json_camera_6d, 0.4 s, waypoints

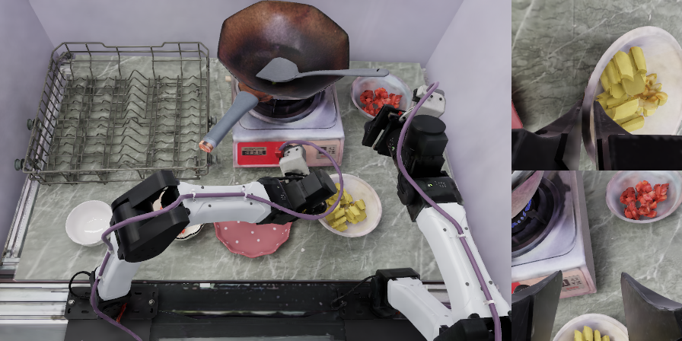R 277 -95 886, -1 -66 75, 96 20 19, 57. L 142 75 976, 34 -17 92, 88 -29 -38, 10. Camera 956, 4 -48 -87
{"right": {"position": [0.277, -0.095, 0.886], "rotation": [0.276, -0.724, -0.632, 0.961, 0.205, 0.186], "gripper": 0.057}, "left": {"position": [0.142, 0.075, 0.976], "rotation": [-0.333, -0.942, -0.053, 0.879, -0.289, -0.379], "gripper": 0.010}}

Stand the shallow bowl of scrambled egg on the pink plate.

{"right": {"position": [0.277, -0.095, 0.886], "rotation": [0.276, -0.724, -0.632, 0.961, 0.205, 0.186], "gripper": 0.057}, "left": {"position": [-0.017, 0.098, 0.923], "rotation": [-0.537, -0.830, -0.151, 0.822, -0.475, -0.313], "gripper": 0.000}}
